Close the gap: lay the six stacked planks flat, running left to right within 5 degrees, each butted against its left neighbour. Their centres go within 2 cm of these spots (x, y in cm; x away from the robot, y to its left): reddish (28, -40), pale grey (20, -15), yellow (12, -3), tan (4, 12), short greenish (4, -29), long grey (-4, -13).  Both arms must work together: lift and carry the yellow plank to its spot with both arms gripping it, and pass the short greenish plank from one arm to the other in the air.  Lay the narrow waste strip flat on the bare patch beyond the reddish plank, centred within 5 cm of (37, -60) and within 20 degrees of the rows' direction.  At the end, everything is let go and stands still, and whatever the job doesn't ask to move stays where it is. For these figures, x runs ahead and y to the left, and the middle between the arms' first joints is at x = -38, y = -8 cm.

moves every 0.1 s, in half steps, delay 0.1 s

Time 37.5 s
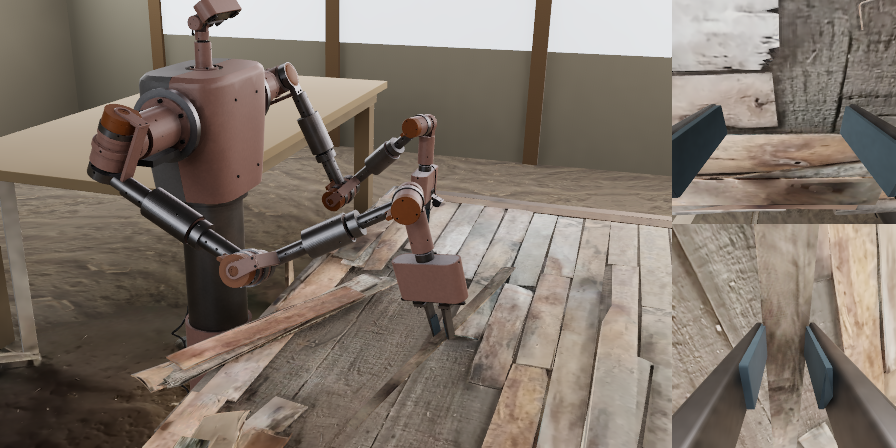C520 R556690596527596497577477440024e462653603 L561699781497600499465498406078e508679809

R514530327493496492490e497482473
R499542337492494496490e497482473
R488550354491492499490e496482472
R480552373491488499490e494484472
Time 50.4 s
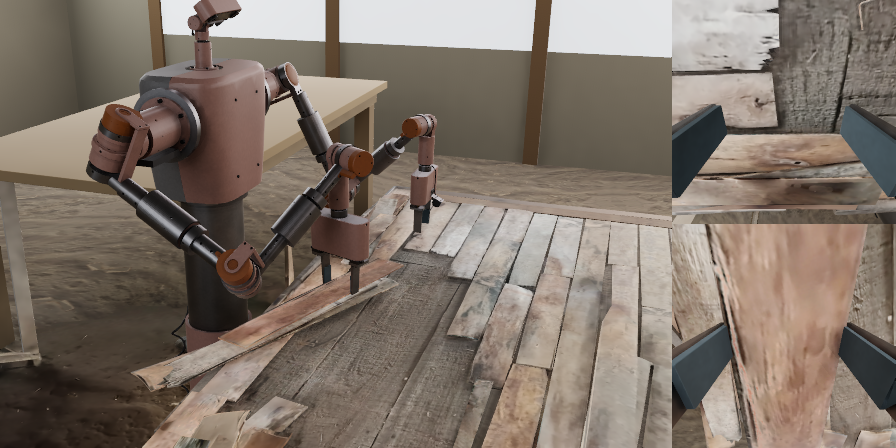C520 R504685646502600500577498436071e457659599 L561699781497600499465498406078e508679809

R560490489506502492490e508496510
R587488482507504489490e514492514
R606488470509506488490e518488519
R619490453508504487490e521486522
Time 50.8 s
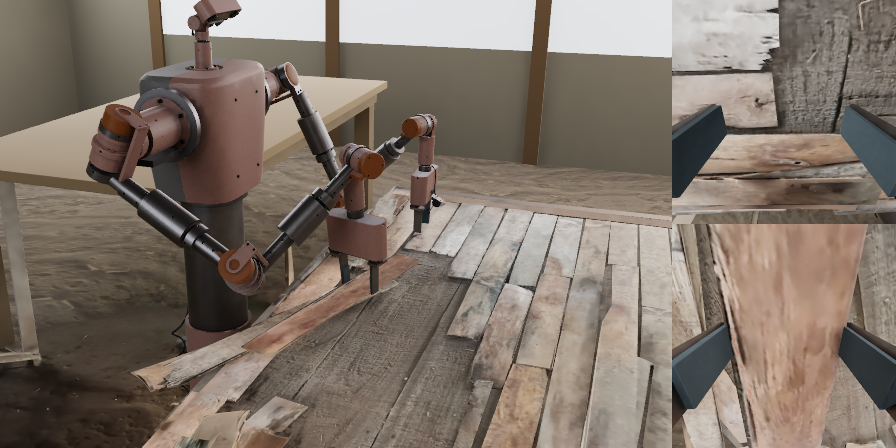C520 R517684643508600504577496436071e459658601 L561699781497600499465498406078e508679809

R625496438506504487490e521484524
R620506427502502489490e525482527
R609518418499500492490e523480530
R593534416497496497490e523480530
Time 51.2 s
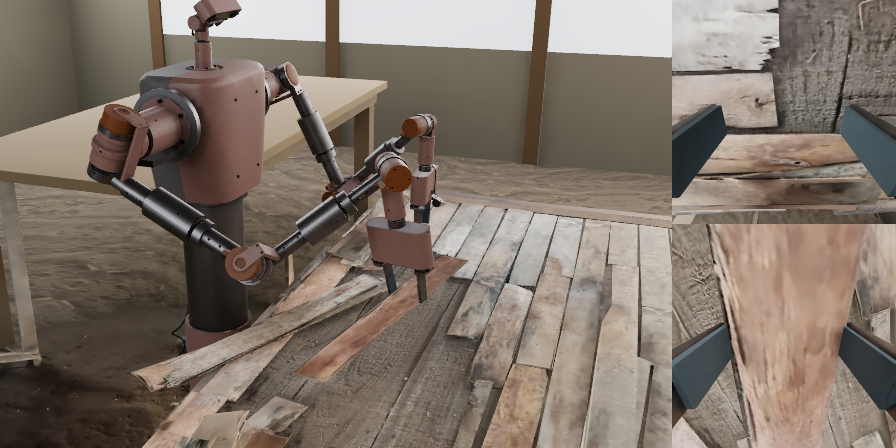C520 R545685627518598506577490437071e463654606 L561699781497600499465498406078e508679809

R575550418496490501490e523478530
R554564425493486505490e521480529
R533574437493484509490e518480527
R517578453493480511490e518480526
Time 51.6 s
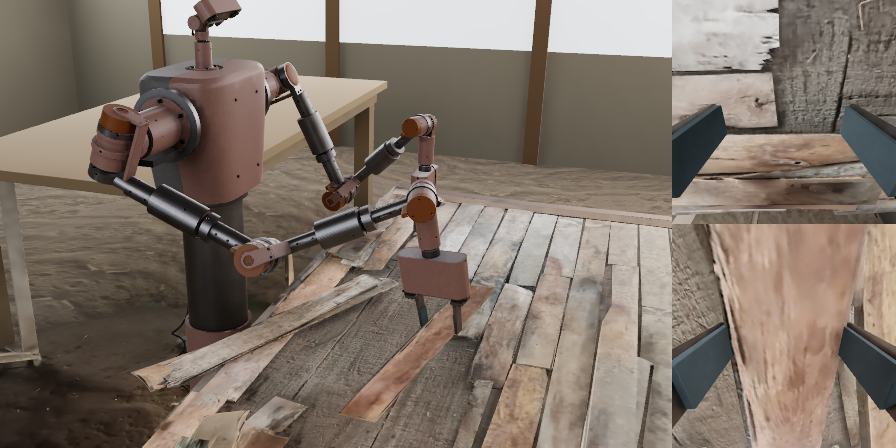C520 R557697611515599502584488447071e468650612 L561699781497600499465498406078e508679809

R506576470493476511490e515482524
R496568482494476513490e512484521
R491558493496478512490e511486517
R493544498498482507490e507490513
